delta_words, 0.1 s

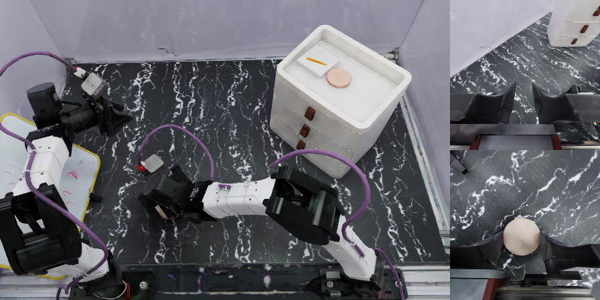R -187 931 400, -50 70 52, 72 0 69, 82. L -281 749 567, 71 27 65, 68 -2 -74, 40. Camera 950, -3 86 51, 100 3 0

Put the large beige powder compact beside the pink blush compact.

R right 5 down 2 near 1 tipright 1 close 1 L right 0 tipaway 0 open 1
